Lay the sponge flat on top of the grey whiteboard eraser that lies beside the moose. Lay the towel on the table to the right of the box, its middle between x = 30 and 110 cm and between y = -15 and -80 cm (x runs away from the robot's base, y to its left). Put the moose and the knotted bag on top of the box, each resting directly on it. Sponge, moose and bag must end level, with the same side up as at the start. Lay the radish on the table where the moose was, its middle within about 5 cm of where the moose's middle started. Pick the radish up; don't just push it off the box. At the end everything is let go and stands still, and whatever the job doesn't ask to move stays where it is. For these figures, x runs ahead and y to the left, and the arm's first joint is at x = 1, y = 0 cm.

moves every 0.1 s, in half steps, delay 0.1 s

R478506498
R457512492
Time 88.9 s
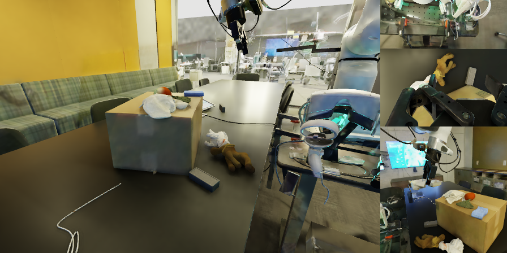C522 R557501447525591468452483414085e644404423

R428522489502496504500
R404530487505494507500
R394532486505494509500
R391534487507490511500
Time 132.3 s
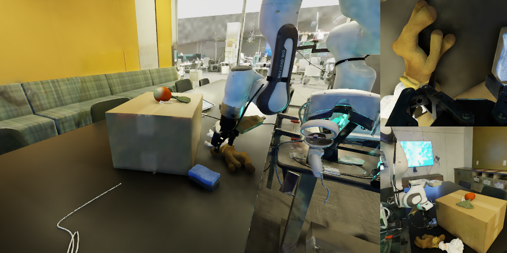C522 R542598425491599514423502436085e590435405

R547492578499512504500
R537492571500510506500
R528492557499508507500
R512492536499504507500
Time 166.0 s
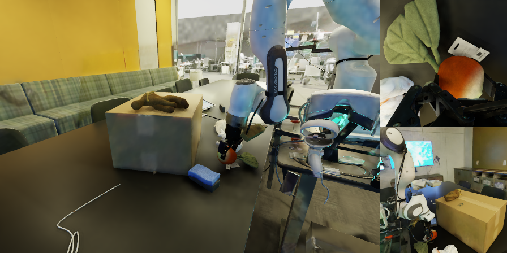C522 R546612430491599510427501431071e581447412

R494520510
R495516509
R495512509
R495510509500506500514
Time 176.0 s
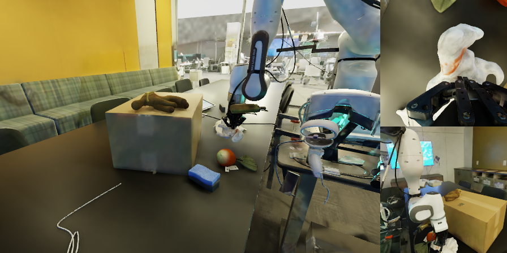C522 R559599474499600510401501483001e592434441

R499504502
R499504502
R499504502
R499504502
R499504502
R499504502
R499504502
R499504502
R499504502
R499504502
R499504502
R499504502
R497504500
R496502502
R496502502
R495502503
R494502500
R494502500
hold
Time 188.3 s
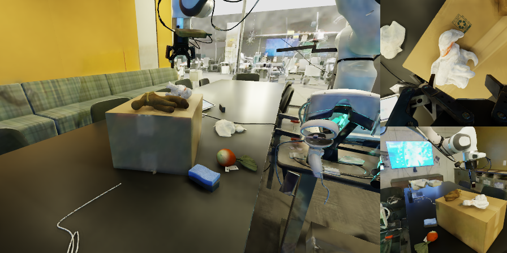C522 R489519489496599509413501451085e599426434

done
